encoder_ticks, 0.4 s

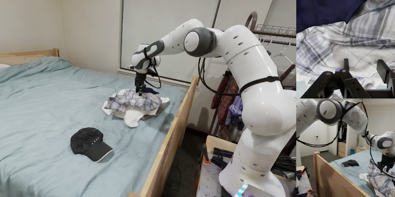R joints -32 47 2 -76 -1 128 -82, 655 -394 161, 7 -4 -100, -79 61 -8, 51. Camera 197 530 592, 35 -84 -41, -90 -42 10
1681,2586,2067,1181,2032,3508,1120,51

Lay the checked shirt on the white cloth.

1681,2583,2066,1178,2032,3501,1120,51
